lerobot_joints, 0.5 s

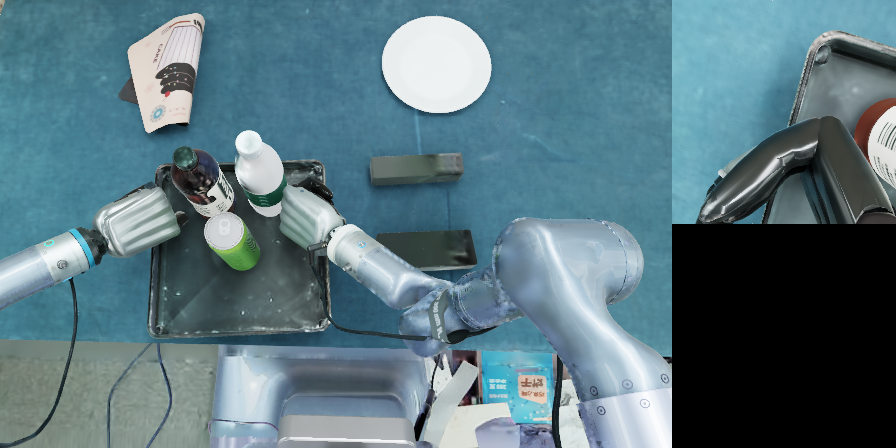R joints 95 -103 -9 -85 -29 54 -80, 394 46 70, 14 -20 -97, 31 94 -15, 6, tips -26 101 101, -46 111 127, -49 80 93, -60 80 76, -71 82 58. L joints -39 -75 13 -64 113 65 23, 367 317 70, 18 8 -98, 36 -93 -1, 5, tips 13 91 113, 35 102 144, 41 67 105, 50 71 82, 66 73 70. Camera 160 12 866, 26 2 -97, 5 -100 -1
{"right_j1.pos": 94.7, "right_j2.pos": -102.7, "right_j3.pos": -9.1, "right_j4.pos": -85.1, "right_j5.pos": -28.7, "right_j6.pos": 54.0, "right_j7.pos": -79.8, "right_grip.pos": 6, "right_thumb_x.pos": -26.2, "right_thumb_y.pos": 100.7, "right_thumb_z.pos": 101.5, "right_index_x.pos": -46.0, "right_index_y.pos": 111.0, "right_index_z.pos": 127.0, "right_middle_x.pos": -49.2, "right_middle_y.pos": 79.7, "right_middle_z.pos": 92.9, "right_ring_x.pos": -60.1, "right_ring_y.pos": 80.4, "right_ring_z.pos": 75.9, "right_little_x.pos": -70.6, "right_little_y.pos": 82.2, "right_little_z.pos": 57.9, "left_j1.pos": -39.1, "left_j2.pos": -75.2, "left_j3.pos": 13.3, "left_j4.pos": -64.2, "left_j5.pos": 113.2, "left_j6.pos": 64.9, "left_j7.pos": 22.9, "left_grip.pos": 5, "left_thumb_x.pos": 13.1, "left_thumb_y.pos": 90.7, "left_thumb_z.pos": 113.1, "left_index_x.pos": 34.8, "left_index_y.pos": 102.2, "left_index_z.pos": 143.9, "left_middle_x.pos": 41.2, "left_middle_y.pos": 67.3, "left_middle_z.pos": 105.4, "left_ring_x.pos": 49.9, "left_ring_y.pos": 71.4, "left_ring_z.pos": 81.7, "left_little_x.pos": 65.5, "left_little_y.pos": 72.7, "left_little_z.pos": 70.2}

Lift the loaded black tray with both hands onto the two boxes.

{"right_j1.pos": 94.6, "right_j2.pos": -102.4, "right_j3.pos": -8.9, "right_j4.pos": -85.1, "right_j5.pos": -28.8, "right_j6.pos": 55.2, "right_j7.pos": -80.1, "right_grip.pos": 0, "right_thumb_x.pos": -26.2, "right_thumb_y.pos": 100.7, "right_thumb_z.pos": 101.5, "right_index_x.pos": -46.0, "right_index_y.pos": 111.0, "right_index_z.pos": 127.0, "right_middle_x.pos": -49.2, "right_middle_y.pos": 79.7, "right_middle_z.pos": 92.9, "right_ring_x.pos": -60.1, "right_ring_y.pos": 80.4, "right_ring_z.pos": 75.9, "right_little_x.pos": -70.6, "right_little_y.pos": 82.2, "right_little_z.pos": 57.9, "left_j1.pos": -39.1, "left_j2.pos": -74.9, "left_j3.pos": 12.9, "left_j4.pos": -64.0, "left_j5.pos": 112.8, "left_j6.pos": 65.5, "left_j7.pos": 23.2, "left_grip.pos": 0, "left_thumb_x.pos": 13.1, "left_thumb_y.pos": 90.7, "left_thumb_z.pos": 113.1, "left_index_x.pos": 34.8, "left_index_y.pos": 102.1, "left_index_z.pos": 143.8, "left_middle_x.pos": 41.2, "left_middle_y.pos": 67.3, "left_middle_z.pos": 105.3, "left_ring_x.pos": 49.9, "left_ring_y.pos": 71.4, "left_ring_z.pos": 81.7, "left_little_x.pos": 65.5, "left_little_y.pos": 72.7, "left_little_z.pos": 70.2}
